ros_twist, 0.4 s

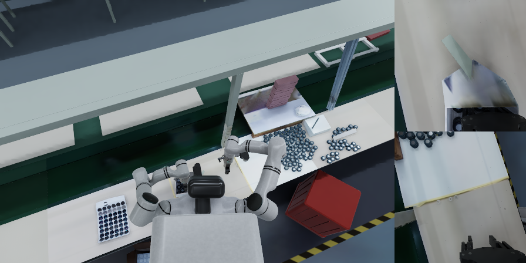R 296 -144 137, 0 1 -100, -100 -9 0, 42. L 226 102 27, 0 0 -100, -99 -13 0, 38. Camera -190 3 1409, 51 2 -86, -1 -100 -2

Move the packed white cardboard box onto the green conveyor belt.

right_twist: {linear: {x: 0.000, y: 0.000, z: 0.000}, angular: {x: 0.00, y: 0.00, z: 0.00}}
right_gripper: {position: 0.043}
left_twist: {linear: {x: 0.001, y: 0.003, z: 0.032}, angular: {x: 0.00, y: 0.00, z: 0.00}}
left_gripper: {position: 0.026}
